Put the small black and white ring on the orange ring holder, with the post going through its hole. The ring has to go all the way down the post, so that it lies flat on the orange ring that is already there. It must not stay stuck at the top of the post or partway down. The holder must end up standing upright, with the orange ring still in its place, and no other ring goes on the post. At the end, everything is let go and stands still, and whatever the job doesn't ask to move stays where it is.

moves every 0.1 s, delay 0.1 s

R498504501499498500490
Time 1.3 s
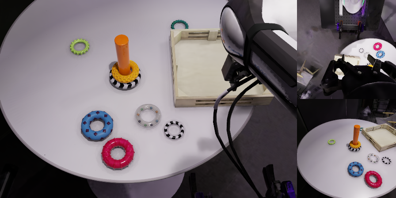C559 R559665353501600495401500485088e570577238

R495508502498496500490
R489519504494491499492
R483528507492487499500
R478536511490484498500
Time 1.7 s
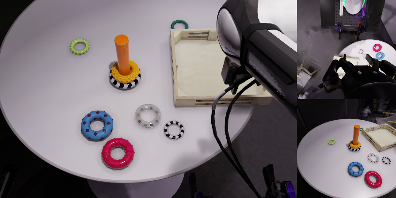C559 R556671352502599490403500478078e569576244

R476540516489482497500
R479535517490483497500
R479534519490483496500
R480535520490482495500
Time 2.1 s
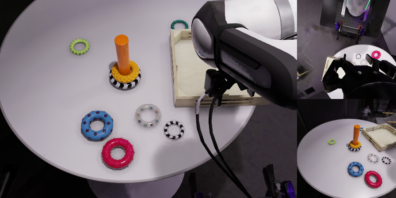C559 R549683354507598480407499462078e567573257

R483530519492483495500
R481532520491482494500
R480534520491481494500
R482531520492483494500
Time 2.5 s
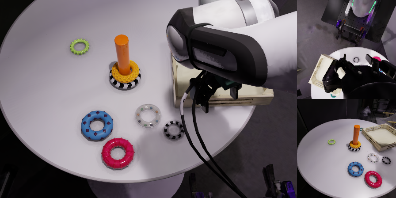C559 R543693356516595472415499448078e564573272

R481534520492483494500
R480536521492482493500
R482532520493483494500
R480534520493483493500
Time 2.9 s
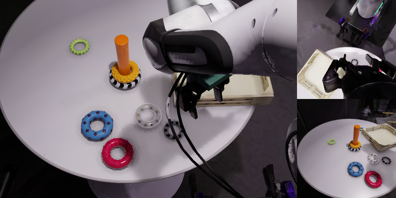C559 R538702358526591468423500436078e559575285

R479535520492482492500
R481531519493483493500
R480533519492483492500
R480534518492482491500
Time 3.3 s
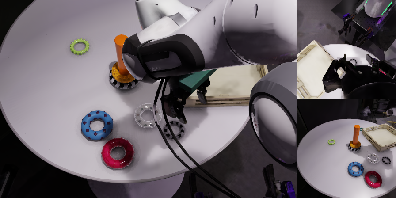C559 R531714362538587468436500423078e553582300

R483529517493484491500
R481531517493483490500
R482530517493484489500
R483528517494485490500
